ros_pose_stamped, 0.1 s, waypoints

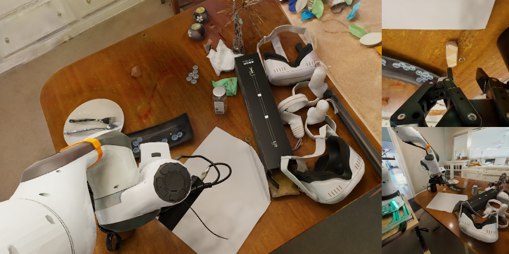R 474 -114 100, 42 28 -86, -54 84 0, 41. Camera 128 -244 866, 52 -5 -85, -32 -94 -13
pose: {position: {x: 0.4743, y: -0.1139, z: 0.0997}, orientation: {x: -0.272, y: 0.926, z: 0.075, w: 0.251}}
gripper: {position: 0.0411}

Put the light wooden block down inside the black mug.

pose: {position: {x: 0.4906, y: -0.1201, z: 0.0773}, orientation: {x: -0.277, y: 0.913, z: 0.087, w: 0.286}}
gripper: {position: 0.0416}
